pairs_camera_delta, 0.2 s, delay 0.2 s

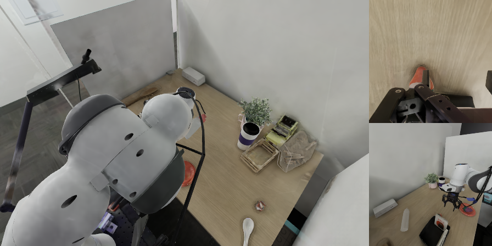R -47 52 955, -15 50 85, -64 61 -47, 71. Camera 868, 0 -62 -78

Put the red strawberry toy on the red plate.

position x=+2 y=-41 z=+36 rotation rx=+3.0 ry=-13.9 rz=-6.8 grip=-1
